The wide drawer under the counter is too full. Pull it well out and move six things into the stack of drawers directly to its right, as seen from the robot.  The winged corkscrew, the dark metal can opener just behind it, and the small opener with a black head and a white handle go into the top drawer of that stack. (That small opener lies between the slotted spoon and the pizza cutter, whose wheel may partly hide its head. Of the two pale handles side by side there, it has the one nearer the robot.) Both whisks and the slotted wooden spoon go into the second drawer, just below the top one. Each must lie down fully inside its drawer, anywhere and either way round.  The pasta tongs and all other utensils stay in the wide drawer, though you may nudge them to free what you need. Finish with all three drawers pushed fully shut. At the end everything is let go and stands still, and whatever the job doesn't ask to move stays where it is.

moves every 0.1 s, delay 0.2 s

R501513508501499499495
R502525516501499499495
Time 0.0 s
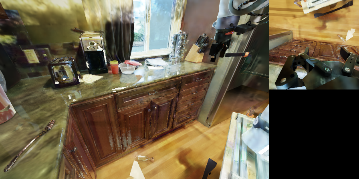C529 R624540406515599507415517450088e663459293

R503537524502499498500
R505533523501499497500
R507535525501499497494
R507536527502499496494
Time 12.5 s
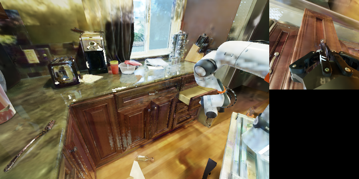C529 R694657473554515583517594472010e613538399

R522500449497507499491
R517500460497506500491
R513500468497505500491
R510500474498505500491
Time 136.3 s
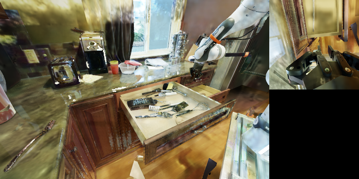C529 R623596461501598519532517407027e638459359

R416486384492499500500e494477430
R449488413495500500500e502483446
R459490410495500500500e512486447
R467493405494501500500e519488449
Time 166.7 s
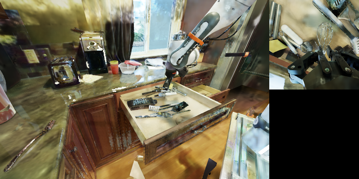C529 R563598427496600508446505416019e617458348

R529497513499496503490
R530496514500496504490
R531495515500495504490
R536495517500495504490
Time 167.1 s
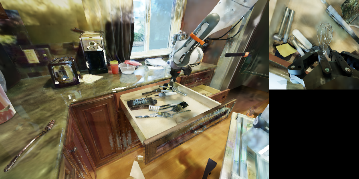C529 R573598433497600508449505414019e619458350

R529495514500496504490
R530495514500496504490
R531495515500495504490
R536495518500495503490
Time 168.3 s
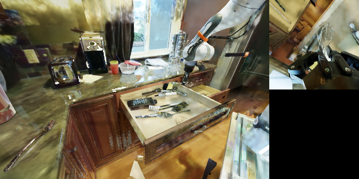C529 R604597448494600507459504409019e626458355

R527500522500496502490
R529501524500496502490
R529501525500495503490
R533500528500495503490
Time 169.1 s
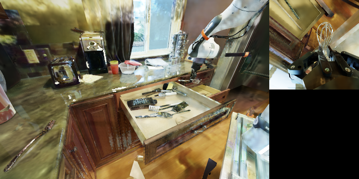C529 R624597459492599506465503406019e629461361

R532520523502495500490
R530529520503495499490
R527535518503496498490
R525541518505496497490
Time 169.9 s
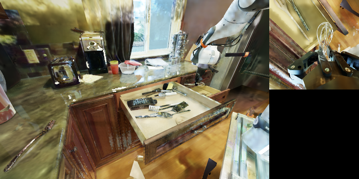C529 R643612465499600509473508404019e628470374

R519534516506496497490
R522538517506496497490
R518531514505497498490
R520533514505498498490
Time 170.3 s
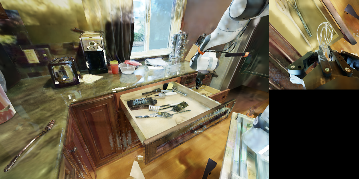C529 R648622467503599512477512403019e628476381

R520535515506497497490
R523539516507497496490
R518532514506497497490
R515536514503497500490
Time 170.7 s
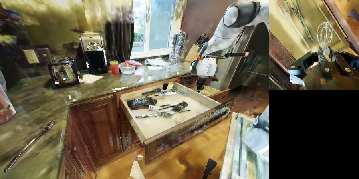C529 R653631468507599514480515403019e629482386

R512539515502497503490
R511542517501496505490
R509546517498496509490
R505550517496495512490
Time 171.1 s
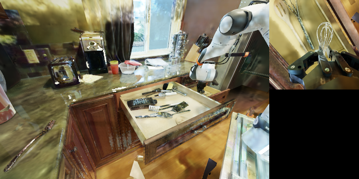C529 R658643469507599514484515402019e634492393

R501550517494495514490
R499540518496496511490
R499530517499498507490
R497520515501499504490
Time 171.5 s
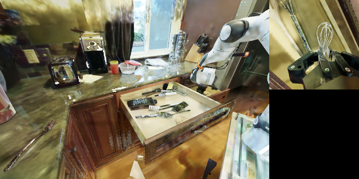C529 R659656471496600507487507401019e641501398

R495514512502499503490
R495509510502499502490
R497505509502499502490
R499503508
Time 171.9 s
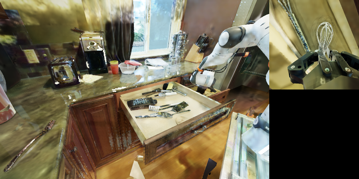C529 R659662473495600506487506401019e644507401

R499503506
R499503505
R499503505
R499503505501499502516
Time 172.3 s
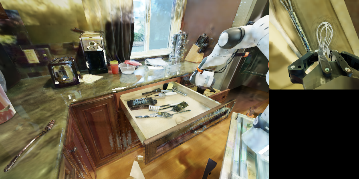C529 R659662473495600507487506401019e644508401

R499503505501499502516
R500503503501500502516
R500502502501500501507
hold
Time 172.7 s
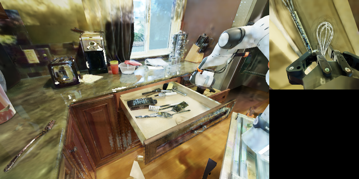C529 R659662474494600507488507401031e645508401

hold
hold
hold
hold
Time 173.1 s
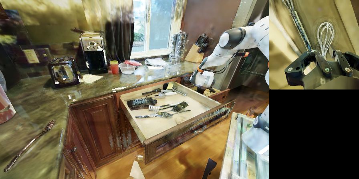C529 R659663475493599508488507401035e646509401

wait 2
R502475497504503495500
R504451494508505489500
R502432483510508486500
R498418470510511486500
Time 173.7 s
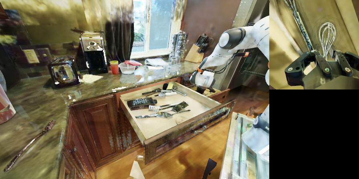C529 R660660477496599513487512402035e643506400

R495433468506509490500
R492438451504513496500
R493442439503518499500
R498456446502516500500
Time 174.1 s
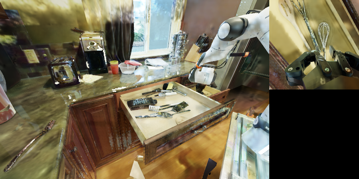C529 R658643474509597522482524404035e635493394

R499468458500511501500
R499479473499506501500
R501486482499504500500
R502490487499503500500
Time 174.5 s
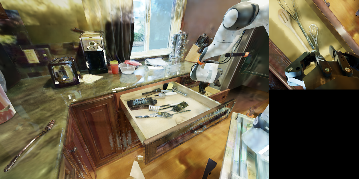C529 R657634464511597523472525407035e631484388

R501492489499503500500
R499493491
R498494494
R498495496
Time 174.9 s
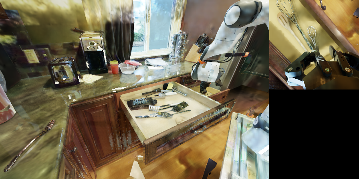C529 R658633462512597522470525408035e631482386

R499498499
hold
hold
R501502501
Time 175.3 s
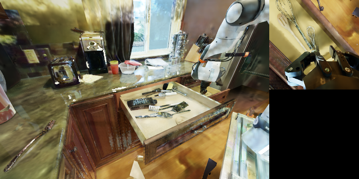C529 R657631461512597523469525408035e631480385

R501502501
R500502502
R500502502
R501501502
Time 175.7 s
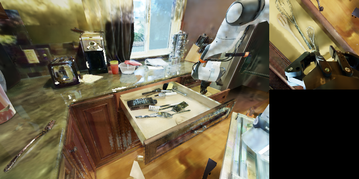C529 R657631460512597522470524408035e631480385

R501501502
R501501502
R495498493502504497470
R490495485503509493470
R492497473500513496469
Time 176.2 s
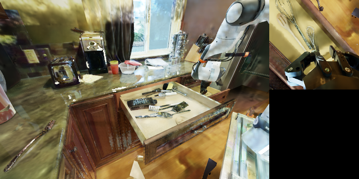C529 R657631460512597522469524408031e629480384

R494500463498516500479
R502504457495519506490
R512503454492521510500
R516501455491522512500
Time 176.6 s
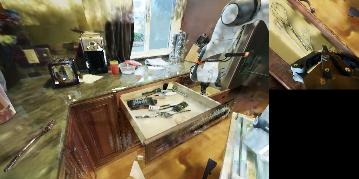C529 R655633452516597518457523413000e624479383

R514499456492522514500
R510499456492522515500
R506501456492522515500
R501504464494522515500
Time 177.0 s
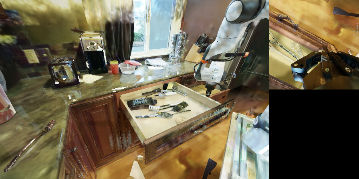C529 R660635441509599506439510421000e628477382

R498507473497521515500
R492513491502520516500
R489518505506519516500
R487523519510518516500
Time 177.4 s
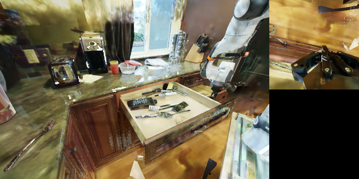C529 R663637431495600498423495437000e637476382

R488529530512518516500
R489526531509512511500
R491521530506507505500
R489515527503503502500
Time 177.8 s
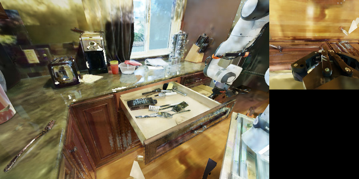C529 R659641434479597509413485452000e647478384

R485510526
R484507525
R485507524
R482507532502501501500
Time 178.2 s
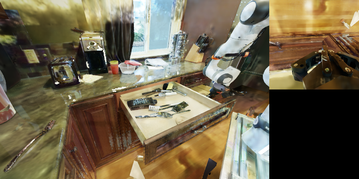C529 R657644442476596513412484455000e650482387

R478506542505502503500
R474506550507502505500
R477506545506502505500
R475506547507503506500
